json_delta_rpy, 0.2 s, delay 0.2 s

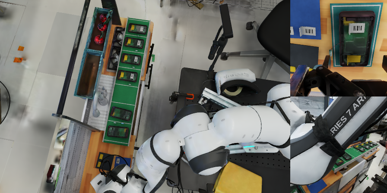R 610 390 47, 17 2 -99, -13 99 0, 87. Camera 455 201 1291, 5 -24 -97, -98 -19 0

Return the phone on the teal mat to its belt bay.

{"arm": {"position": {"x": -4.8, "y": -0.7, "z": -8.9}, "grip": 0.99}}
